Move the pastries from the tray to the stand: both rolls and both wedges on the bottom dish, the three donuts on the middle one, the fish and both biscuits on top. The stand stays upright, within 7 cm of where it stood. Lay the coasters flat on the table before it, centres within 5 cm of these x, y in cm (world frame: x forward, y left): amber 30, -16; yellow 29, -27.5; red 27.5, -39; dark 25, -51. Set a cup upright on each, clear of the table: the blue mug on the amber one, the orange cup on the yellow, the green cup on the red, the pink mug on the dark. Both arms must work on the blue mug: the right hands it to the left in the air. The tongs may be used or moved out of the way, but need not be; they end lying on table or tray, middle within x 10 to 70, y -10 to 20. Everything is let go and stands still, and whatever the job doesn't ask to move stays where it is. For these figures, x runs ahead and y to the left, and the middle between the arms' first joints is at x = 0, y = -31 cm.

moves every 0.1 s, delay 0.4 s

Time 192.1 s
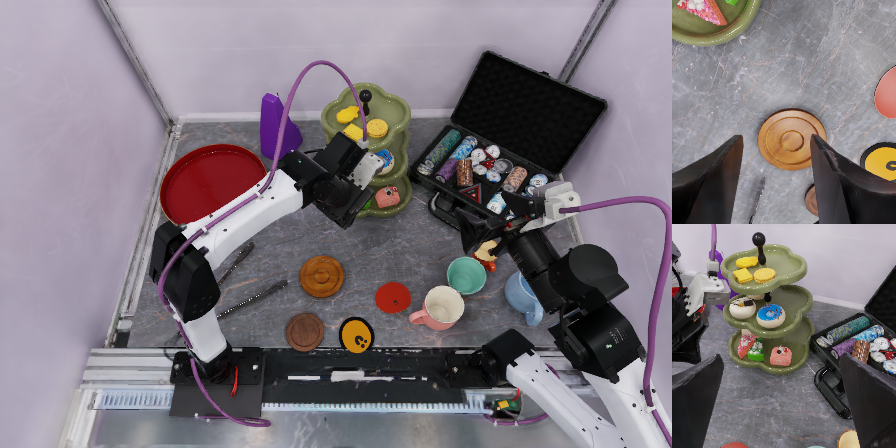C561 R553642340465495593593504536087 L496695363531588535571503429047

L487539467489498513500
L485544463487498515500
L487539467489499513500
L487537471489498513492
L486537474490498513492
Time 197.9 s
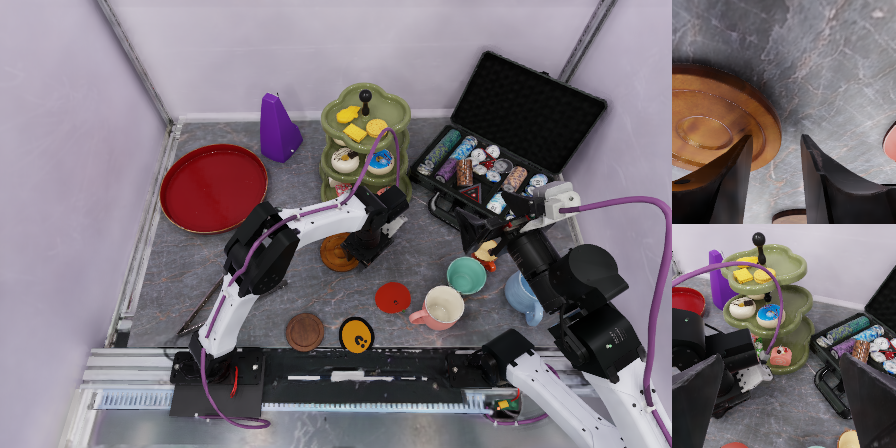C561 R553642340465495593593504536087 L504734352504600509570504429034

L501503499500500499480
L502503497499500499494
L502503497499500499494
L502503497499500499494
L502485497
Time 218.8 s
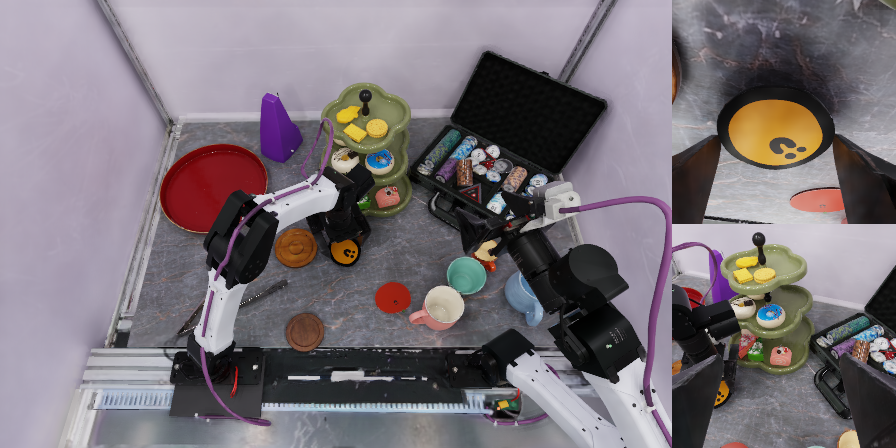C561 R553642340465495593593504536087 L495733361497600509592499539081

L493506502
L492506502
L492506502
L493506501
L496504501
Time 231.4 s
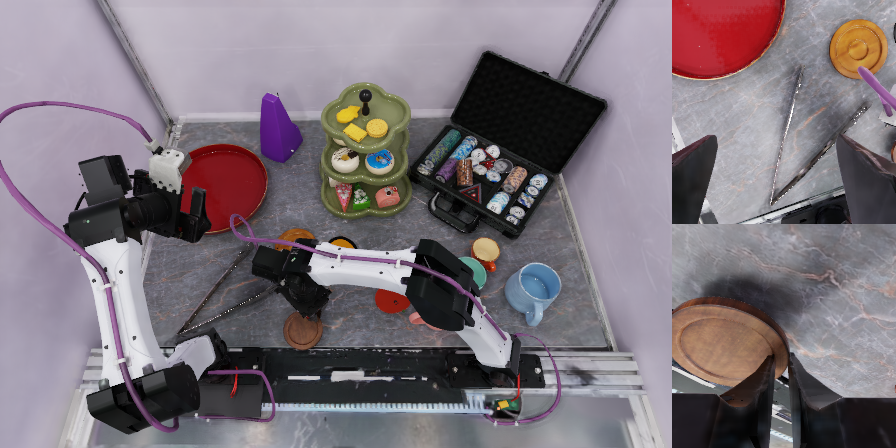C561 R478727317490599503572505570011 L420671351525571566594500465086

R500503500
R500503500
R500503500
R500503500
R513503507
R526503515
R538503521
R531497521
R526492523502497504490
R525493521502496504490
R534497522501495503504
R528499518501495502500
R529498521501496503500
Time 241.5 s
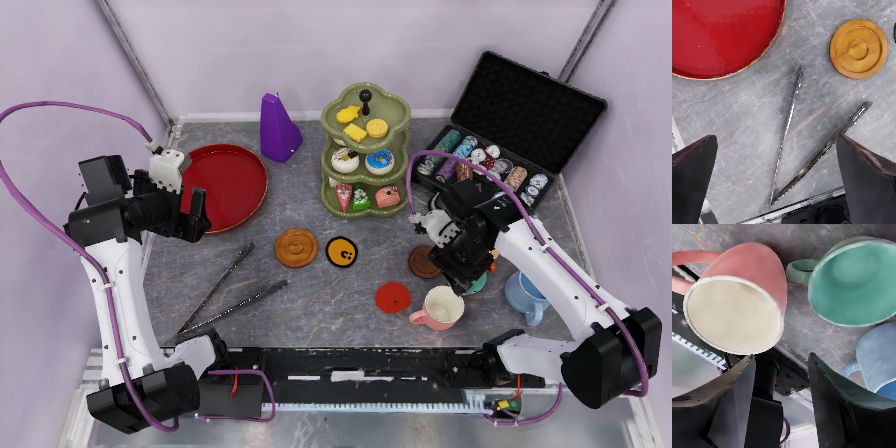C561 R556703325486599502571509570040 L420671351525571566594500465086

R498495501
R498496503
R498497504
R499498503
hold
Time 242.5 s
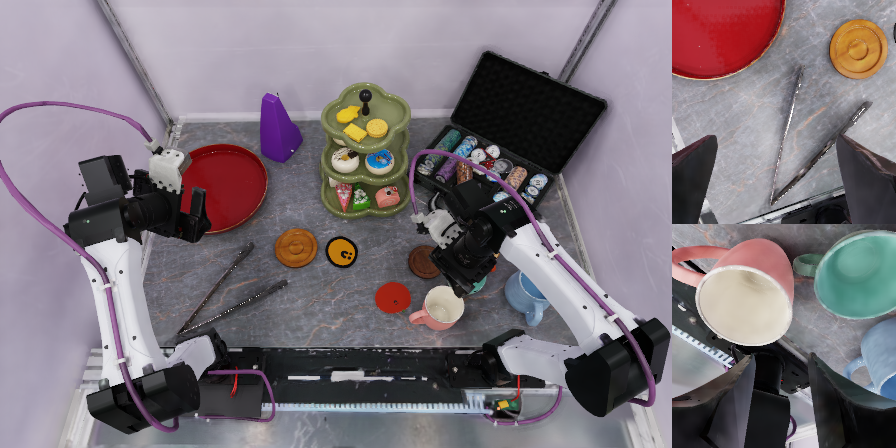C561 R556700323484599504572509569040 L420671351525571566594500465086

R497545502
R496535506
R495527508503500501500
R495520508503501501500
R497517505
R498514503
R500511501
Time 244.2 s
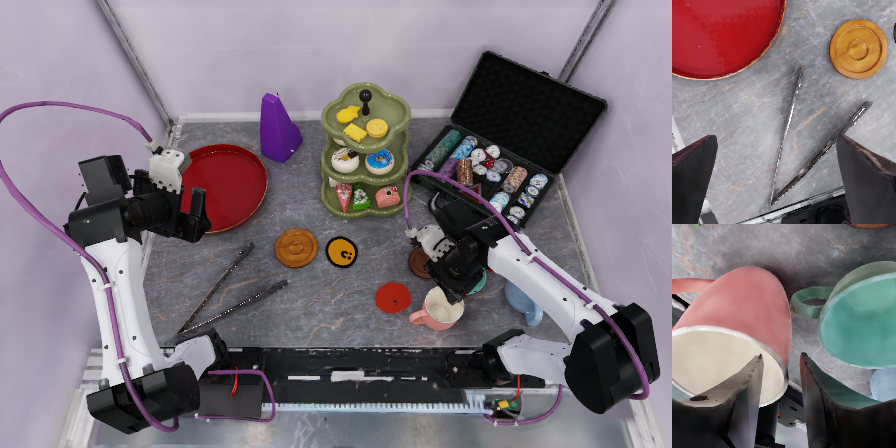C561 R555717324484599504572509569018 L420671351525571566594500465086

R501477500
R501454500
R501454500
R500462500
R503482494
R505491490496500498495
R504492493
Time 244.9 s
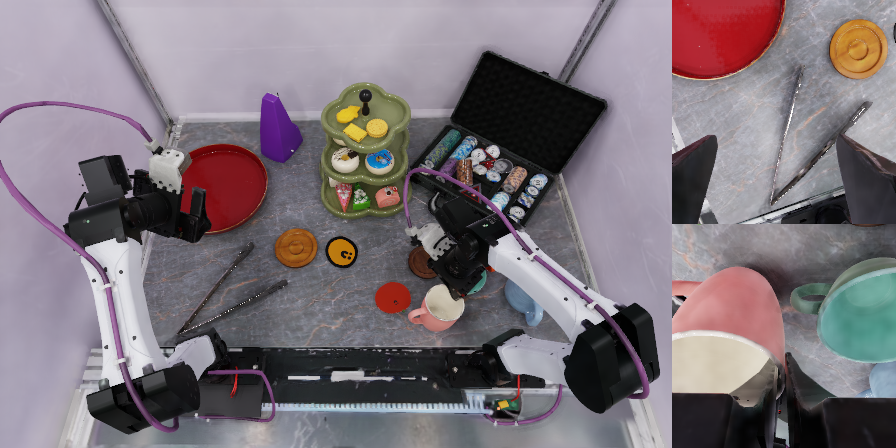C561 R554710325484598505572508569007 L420671351525571566594500465086

R502492496
R501492499
R500493500
R500495501
R500498501
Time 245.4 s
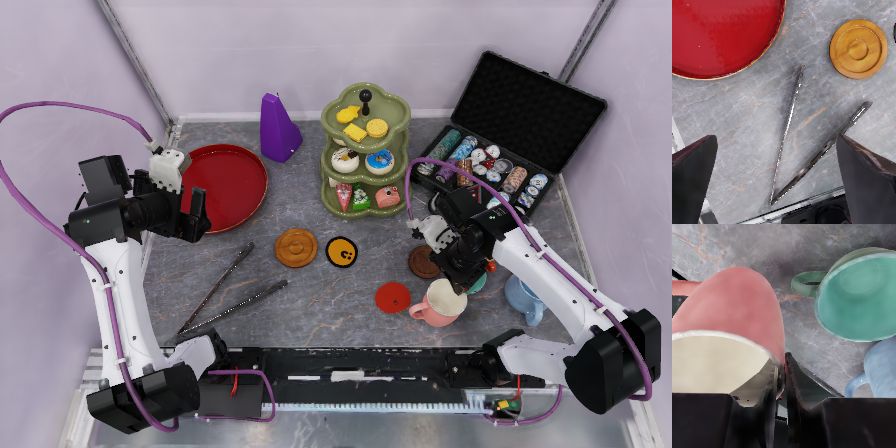C561 R555707324485599503572509569007 L420671351525571566594500465086

hold
hold
hold
hold
R499498503501508501495
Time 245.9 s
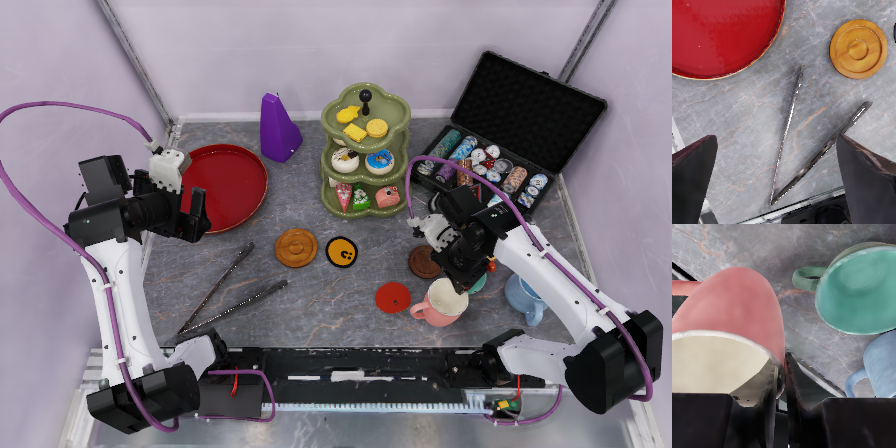C561 R555706324484599504572509569007 L420671351525571566594500465086

R498496506501516501495
R498495508500523501495
R498494511500528500495
R498495511500531500495
R497496511499532500495
R497498511498533500495
R497498512498533500495
R498498513499533500495
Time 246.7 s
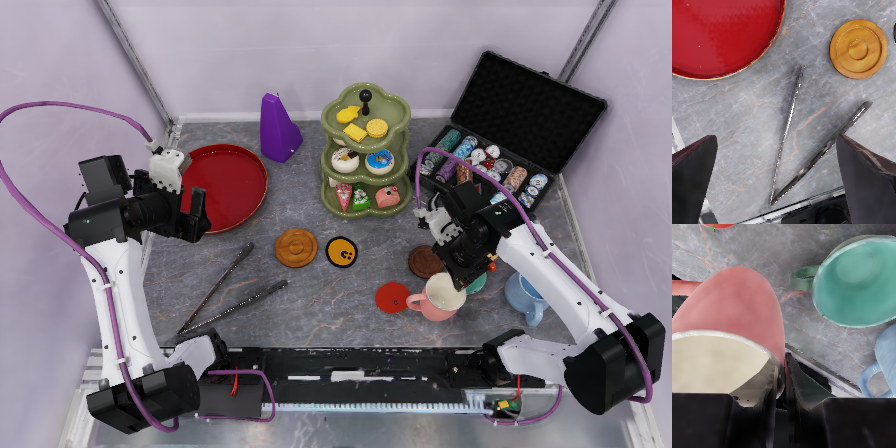C561 R554703325484598508582509556007 L420671351525571566594500465086

R498498513499533500495
R498498513499533500495
R497499513499533500495
R497501513499533500495
R497502514499534500495
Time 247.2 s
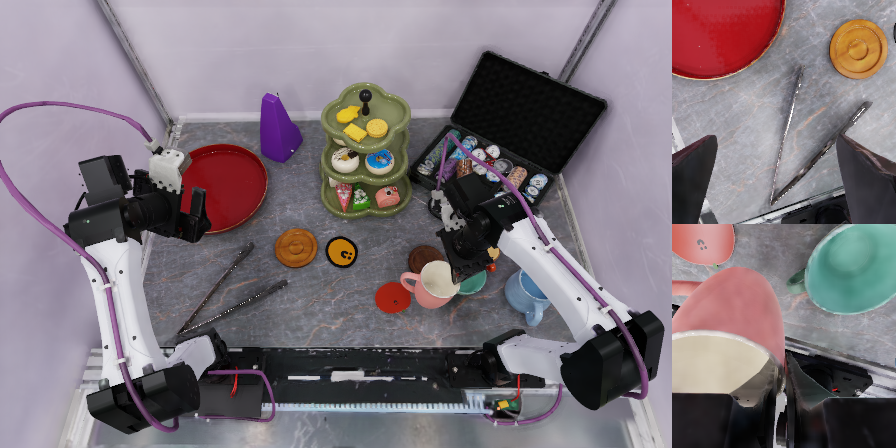C561 R553701329488598513597509521007 L420671351525571566594500465086

R498502515500534500495
R498503516500534500495
R498504516500534500495
R498504516501534500495
R498506517501534500495
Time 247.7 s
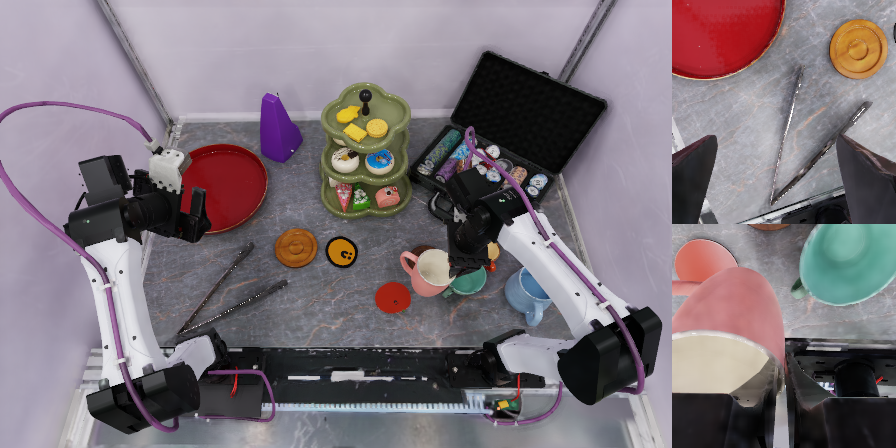C561 R553700331492599514599509490007 L420671351525571566594500465086

R498506518501534500495
R498508519501533500495
R498509519502534499495
R498509520503534499495
R498509521503534499495
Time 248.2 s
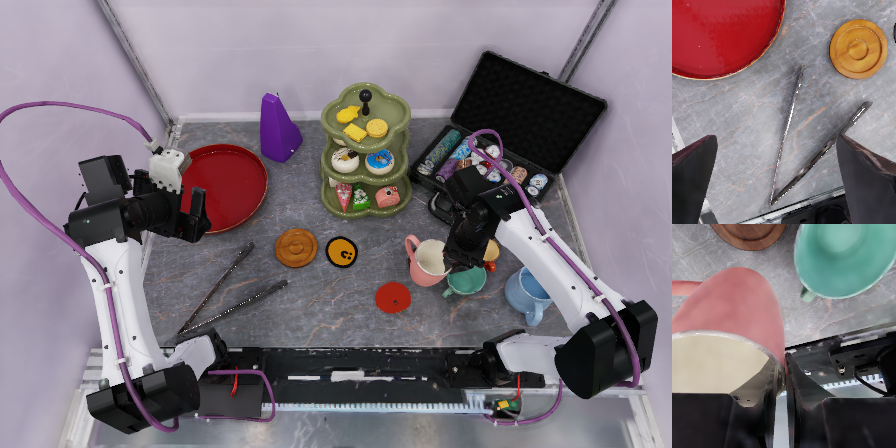C561 R551701334498599515588509452007 L420671351525571566594500465086

R498511521503533499495
R498512521503533499495
R498512521504533499495
R499511521504534499495
R499517520504530499495
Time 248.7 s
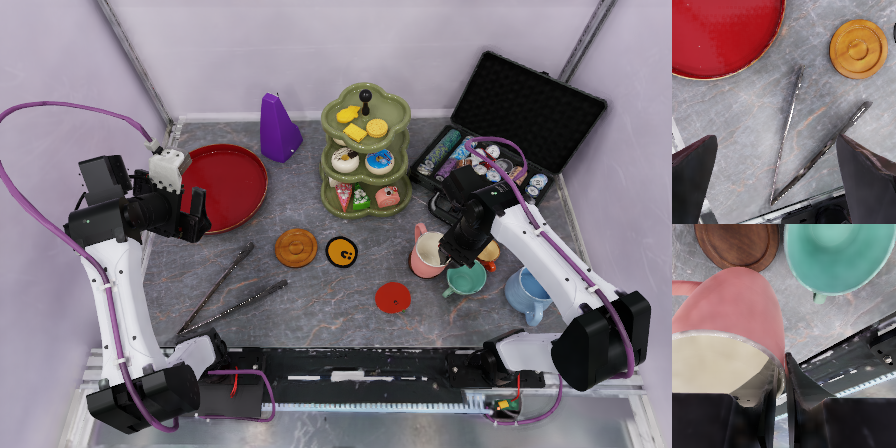C561 R551703337503599512568507427007 L420671351525571566594500465086

R499521518503526498495
R499523516503520498495
R501524512503514498495
R501523509502509497495
R501521508503505497495
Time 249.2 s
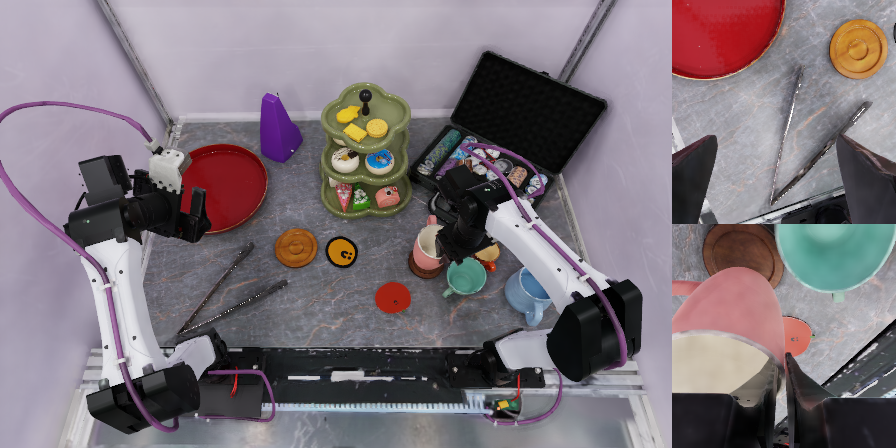C561 R550706342507599510536507407007 L420671351525571566594500465086

R501520508503503497495
R502518507503502497495
R502518506502502497495
R502517506502502497495
R502516506502502497495
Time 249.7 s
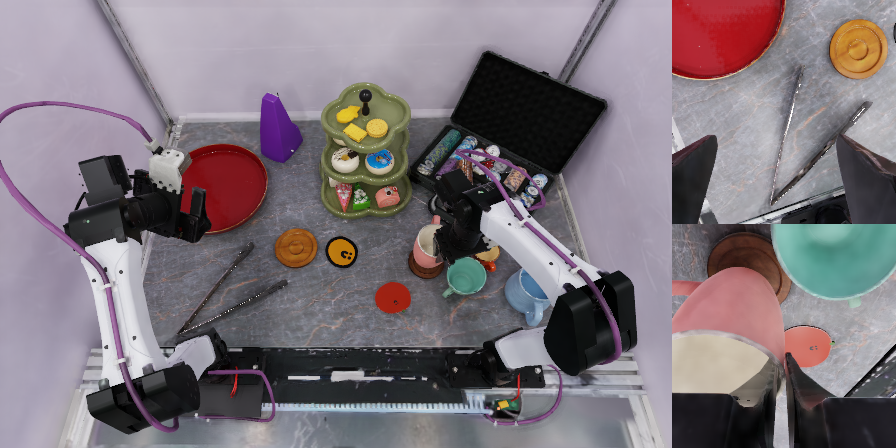C561 R550710343508599510525507404007 L420671351525571566594500465086

R503515505502501497495
R503512505502501497495
R503511505502501497495
R503511505502501497495
R503511504502501497495
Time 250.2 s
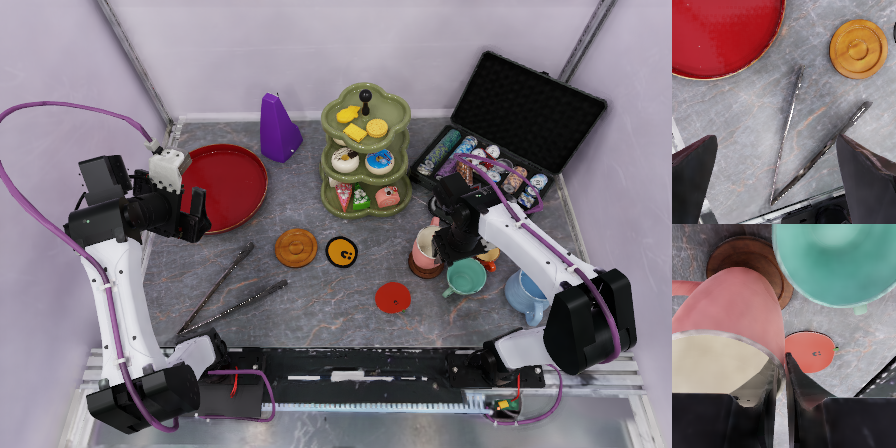C561 R550713343508599510525508403007 L420671351525571566594500465086

R503509504501501497495
R502506503
R500502503
R500501502
hold
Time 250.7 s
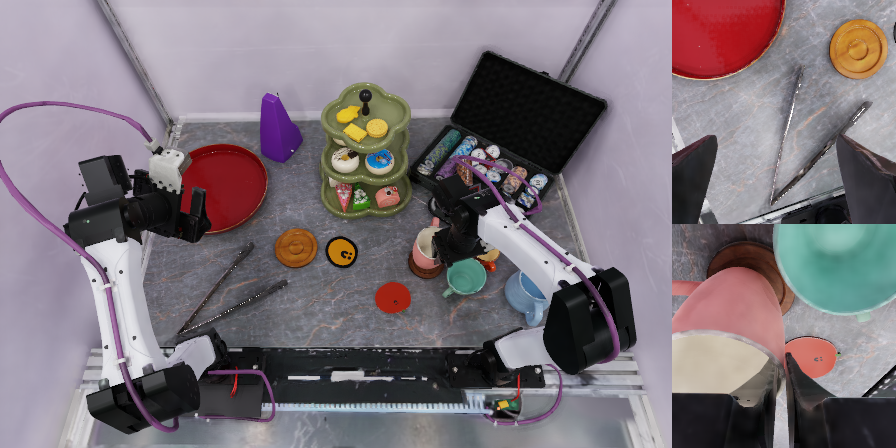C561 R550715344510599511524508403007 L420671351525571566594500465086

hold
hold
hold
R500500499500500500525
R500500499500500500525
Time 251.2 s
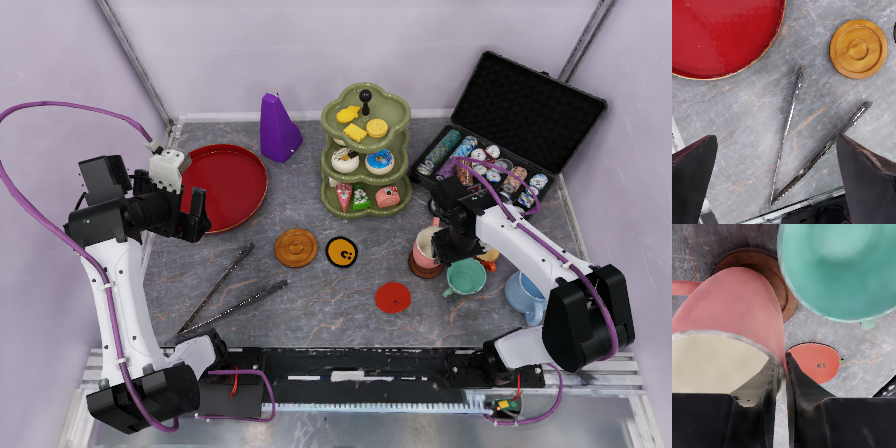C561 R550715345511599512524509403007 L420671351525571566594500465086

R500500499499500500522
R501501495
R502501494
R502501495
R502501495
R500477495
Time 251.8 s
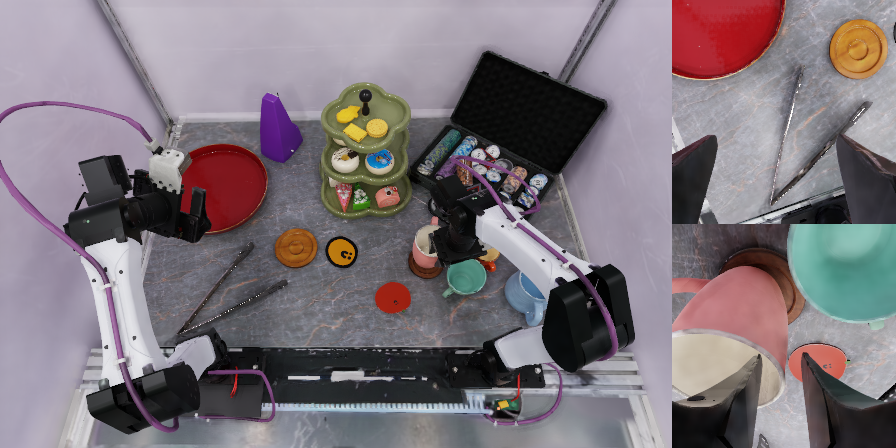C561 R550715346510598514524511403030 L420671351525571566594500465086

R499453495498499499500
R496449495499491499500
R494458494499483499500
R497483486497476497506
R498495485496471496506
R495498490498469497507
R493499493499468498500
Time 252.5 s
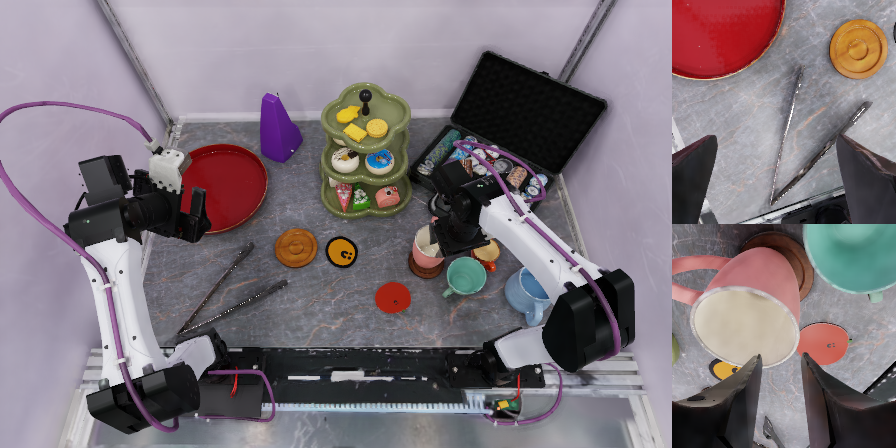C561 R548704347510598515526513404030 L420671351525571566594500465086

R492500494499468499505
R492501495500467499500
R491502496500467500506
R489503498500467501500
R488504498500467501506
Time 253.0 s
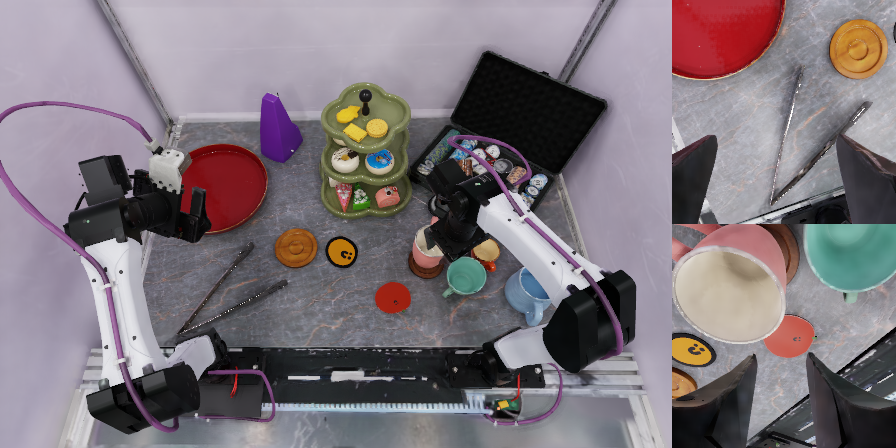C561 R548703343510599514554507416038 L420671351525571566594500465086

R488505497499467501500
R488506497499467501505
R488506497500467501500
R488506497500467501505
R487505497500467501500
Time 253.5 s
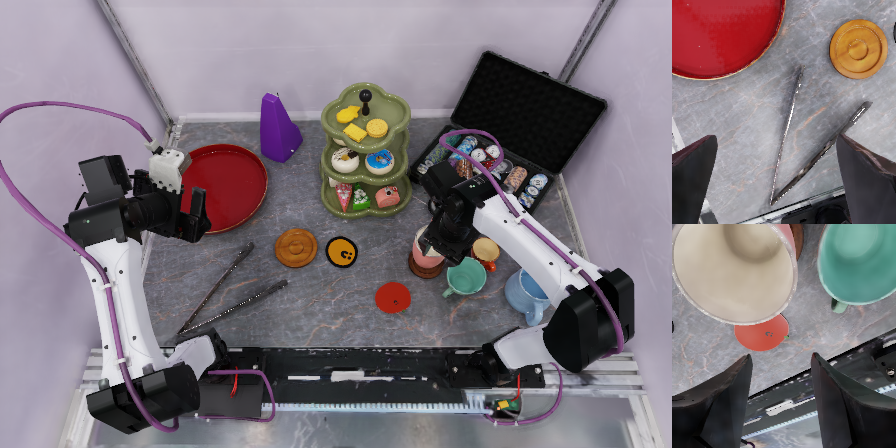C561 R546703341507598516579504439046 L420671351525571566594500465086

R487505498500467502506
R487505498500467502500
R488505499500467502505
R487505498500467502500
R487506498500467502505
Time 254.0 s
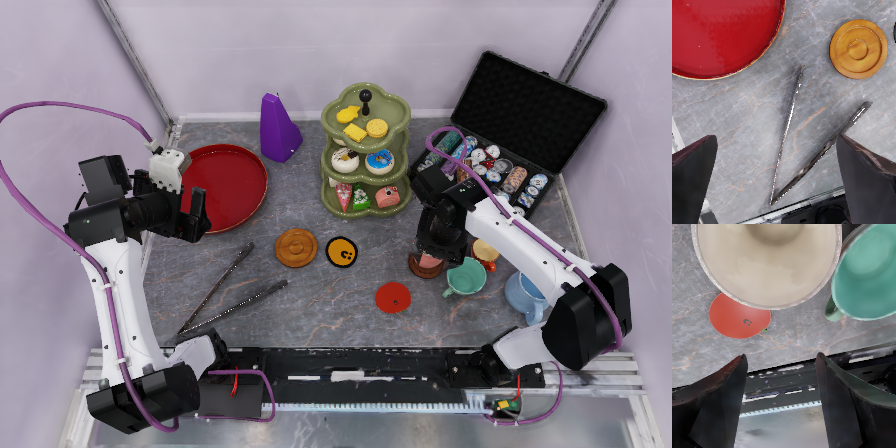C561 R543705339503599516597501474053 L420671351525571566594500465086

R487506498499467502500
R487506498500467502506
R487505498500467502500
R486505498500467502505
R487505498500467502500
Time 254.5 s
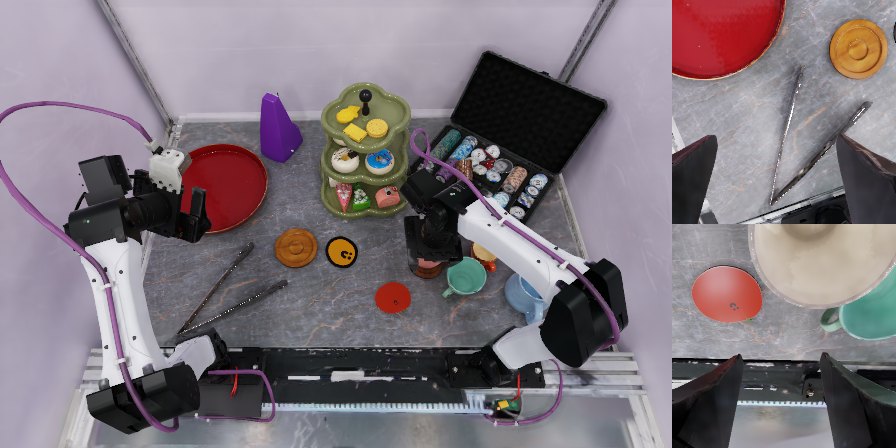C561 R541707337499599515600500509060 L420671351525571566594500465086

R487506498499467502505
R487505498499467502500
R486505498499467502506
R486505498499467503500
R485505498500467503505
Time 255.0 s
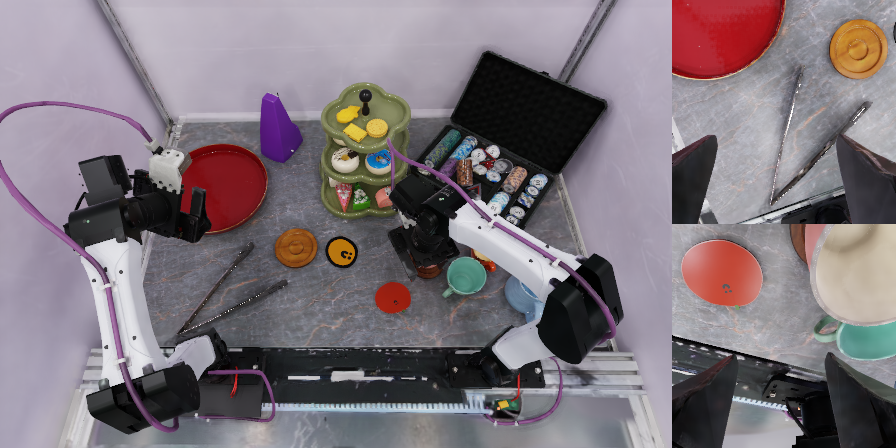C561 R539708335497599512590498543066 L420671351525571566594500465086

R486505498500467503500
R485505497499467503505
R486506497499467503500
R486506497498467503506
R486506497499467503500
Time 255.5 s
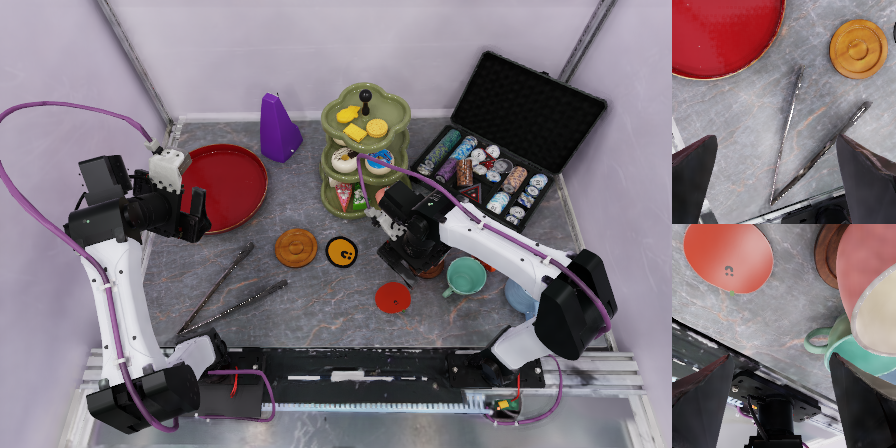C561 R537709334495599509572497570073 L420671351525571566594500465086

R486506496498467503506
R485507496498467503500
R485508495498467503505
R486510495498467503500
R486521495498469503500
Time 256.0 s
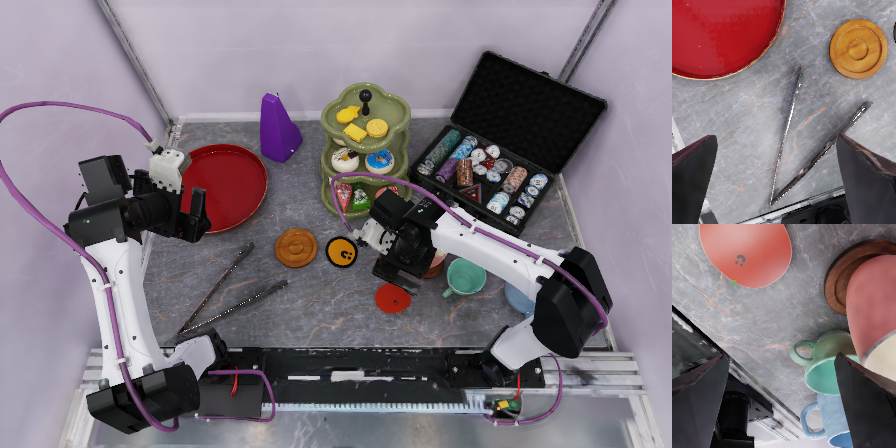C561 R535711333494600506543497590080 L420671351525571566594500465086

R486531496498472503500
R487527498498479504500
R487527500499486505500
R486522503500492507500
R486523502500495507500
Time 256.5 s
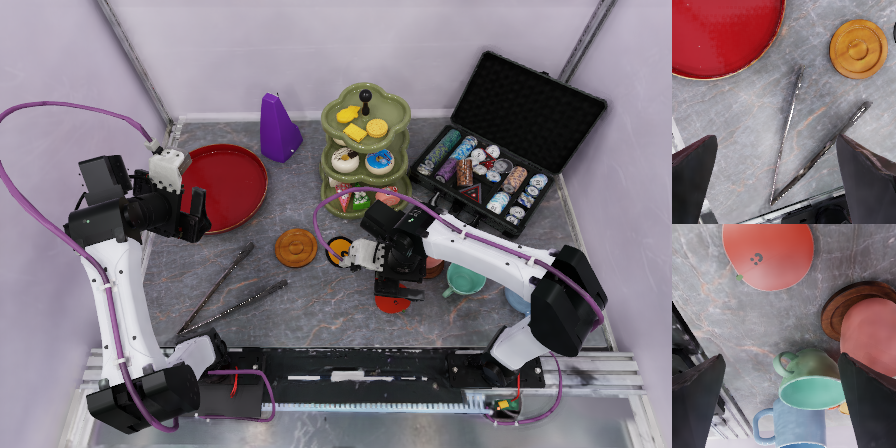C561 R533716331496600502506499600085 L420671351525571566594500465086

R487522501499496506500
R487519501499496506500
R487515501499497506500
R488513500499497506500
R489512500499497506500
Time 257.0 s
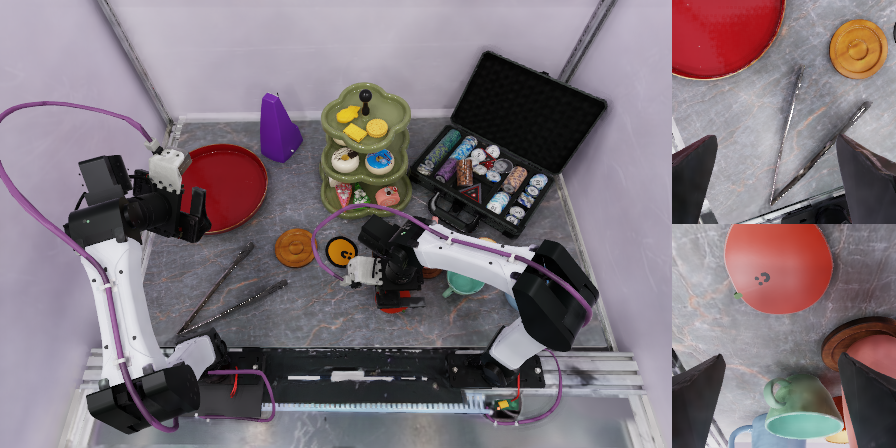C561 R533724330496600501497499600085 L420671351525571566594500465086

R490512499499497506500
R490512499498497505500
R490510499498497505500
R490507499498497505500
R490504498498497505500
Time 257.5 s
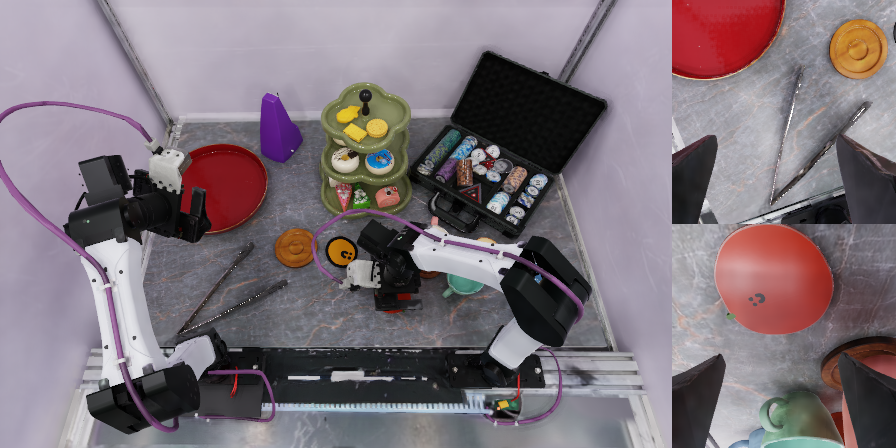C561 R532729331496600501497499600085 L420671351525571566594500465086

R491502498498497505500
R491502497498497505500
R491502497498498505500
R492502498499498504500
R495501498499498503500
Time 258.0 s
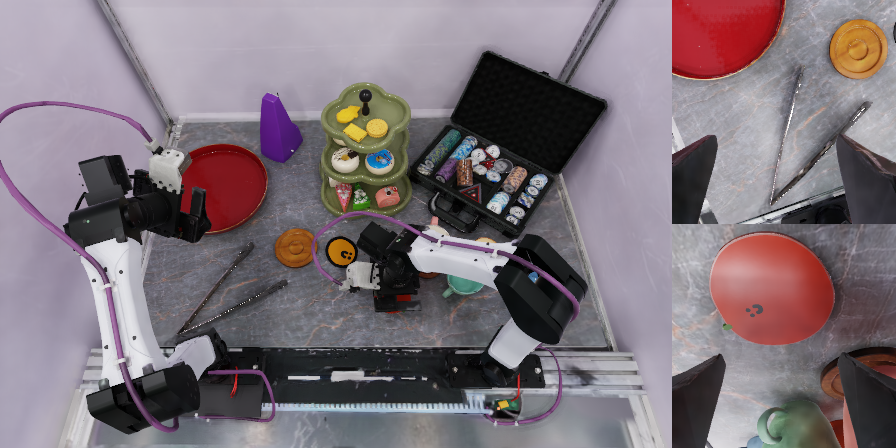C561 R532732331496600501496499600085 L420671351525571566594500465086

R497501499
hold
hold
hold
hold
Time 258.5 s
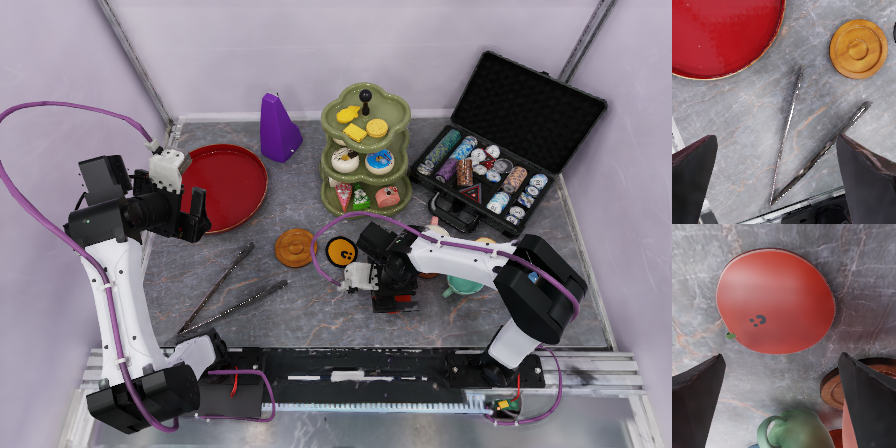C561 R530732331492600500494500600085 L420671351525571566594500465086

R501504500500499499500
R502507499500497499500
R502510499500495499500
R502509499500496499500
R500509500
R499509501
R499507501
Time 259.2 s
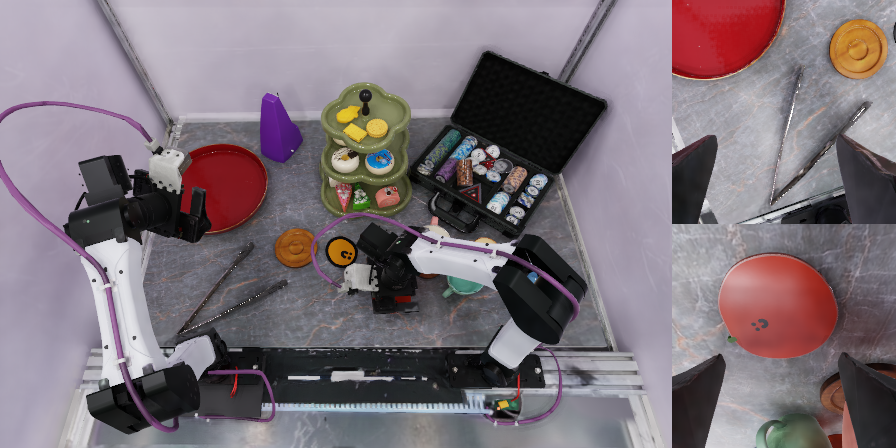C561 R530734330491600499492500600085 L420671351525571566594500465086

R499507501
R499506501
R500506501
R500505500
R500505500
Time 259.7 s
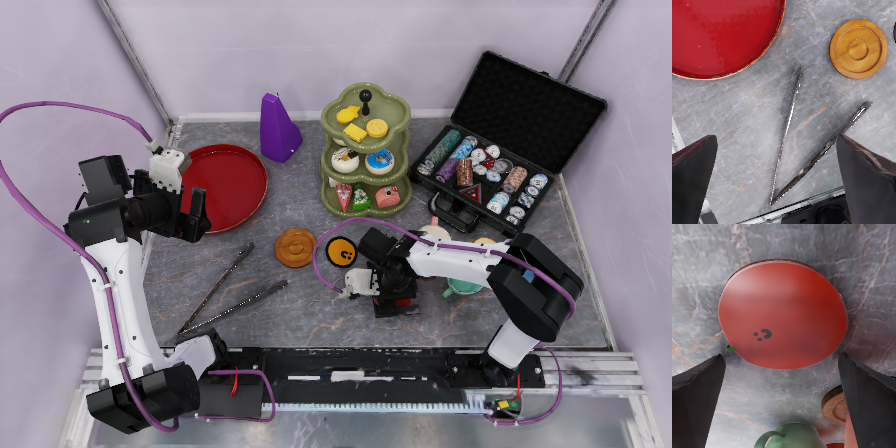C561 R530736330491600499489500599085 L420671351525571566594500465086

R500505501
R500505501
R500505500
R500505500
R500505500
R500505500
R500505500
R500505500
R500505500
R500505500
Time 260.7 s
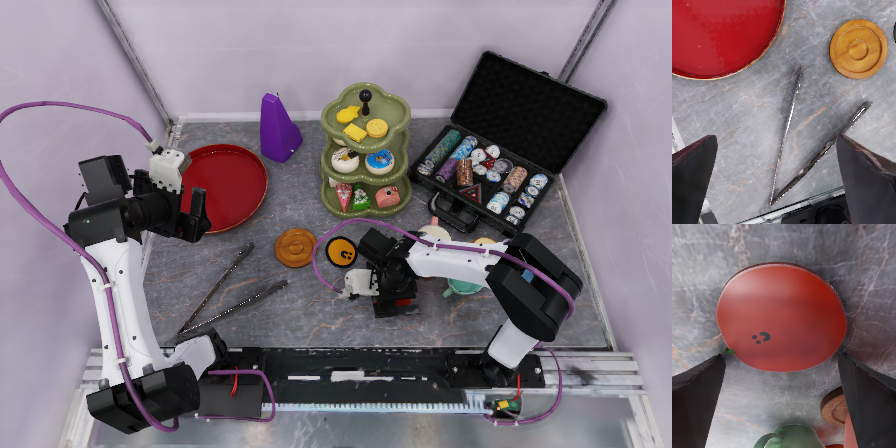C561 R530736330492600499489500599085 L420671351525571566594500465086

R500505500
R500505500
R496502500
R492500500
R484500499
R476499498
R472499498
R471499498499502503500
R478499499499503504500
R483499500499503505500
R487499500499503505500
R488499500499503505500
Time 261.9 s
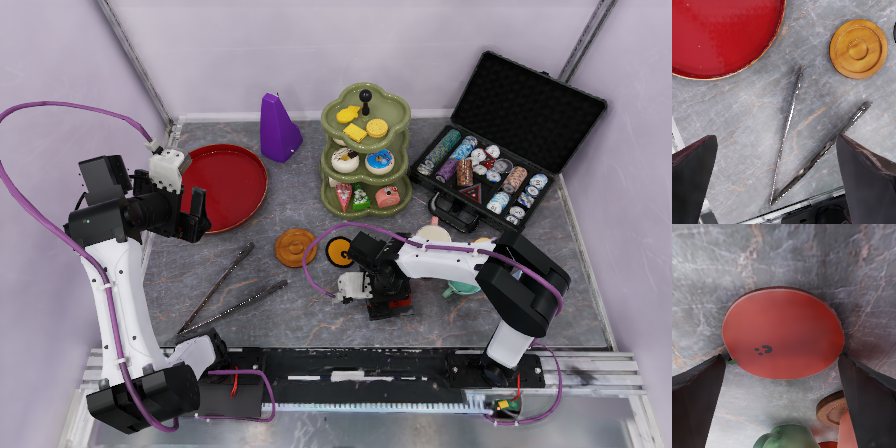C561 R526737330496600500486500599085 L420671351525571566594500465086

R490501501499503505500
R491502501499503505500
R491502501499503505500
R491502501499503505500
R491502501499503505483
R491502501499503505483
R491502501499502505486
R492502500499502504491
R492502500499502504491
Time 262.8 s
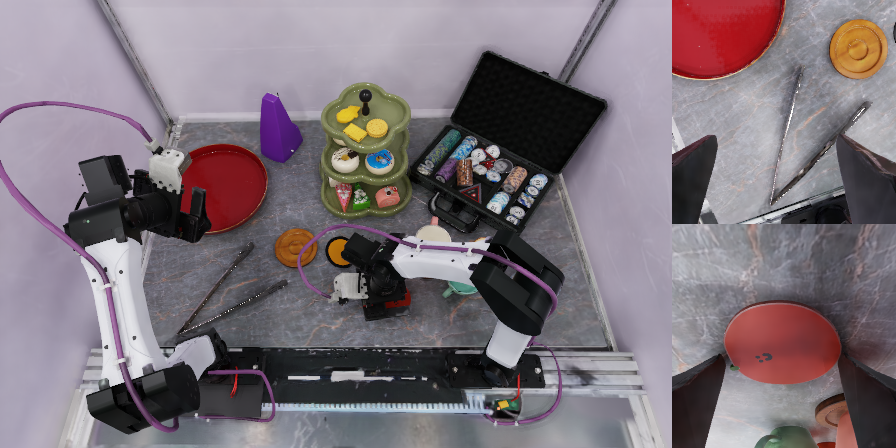C561 R525737330496600500487500599083 L420671351525571566594500465086

R492502500499502504491
R495485501499502504490
R497468501499502504490
R497469501499502504490
R498470500499502503490
R503476501
R508482500
R508484501
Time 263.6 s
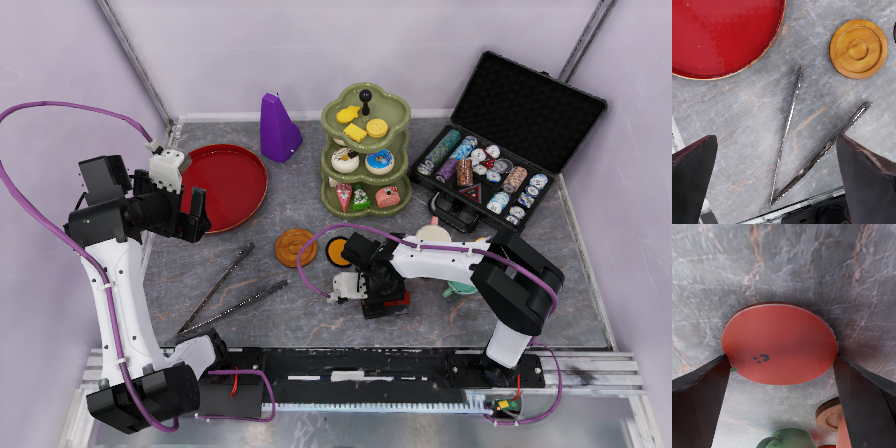C561 R523735329492600498487501599077 L420671351525571566594500465086

R507484503
R506485503
R506489502
R506495500
R506500500
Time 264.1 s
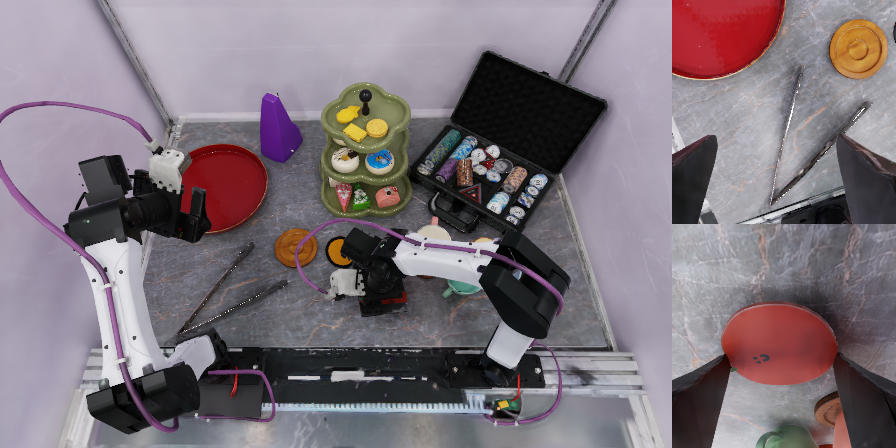C561 R522732329490599497487502599077 L420671351525571566594500465086

R504501501
R501502502
R500502502
R499502501
R499502501
